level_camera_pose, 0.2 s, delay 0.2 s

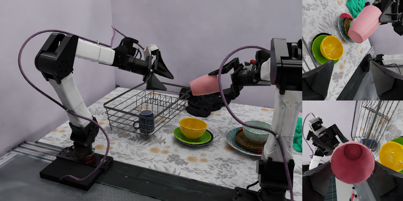R 243 341 1008, -74 23 63, 30 95 1, 77. L 63 341 1021, 95 30 10, 30 -78 -55, 76. Camera 579, 0 38 92, 100 0 0
R561585502426523563530595501077 L516585505595530510530422445076

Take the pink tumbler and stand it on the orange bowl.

R556589496428545553561578517036 L506596504576564504551444435076
